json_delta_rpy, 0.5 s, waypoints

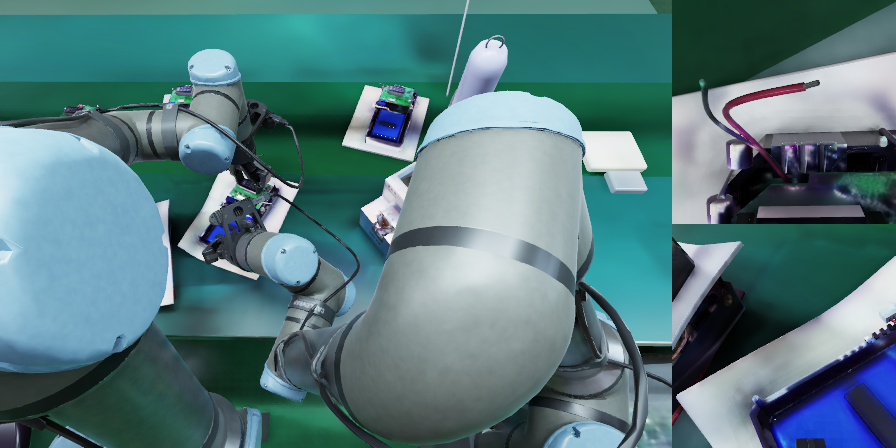R 390 261 51, 43 63 -65, 62 -73 -29, 0. L 529 213 61, -3 2 -100, -45 -89 -1, 49. Camera 71 -3 745, 46 2 -89, 2 -100 -1

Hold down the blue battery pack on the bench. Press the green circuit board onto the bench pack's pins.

{"right": {"position": {"x": -2.0, "y": -2.0, "z": -2.0}, "rotation": {"roll": -0.6, "pitch": 0.2, "yaw": 0.0}}, "left": {"position": {"x": -2.0, "y": 0.0, "z": -6.0}, "rotation": {"roll": -0.6, "pitch": 0.4, "yaw": 0.0}, "grip": 0.60}}
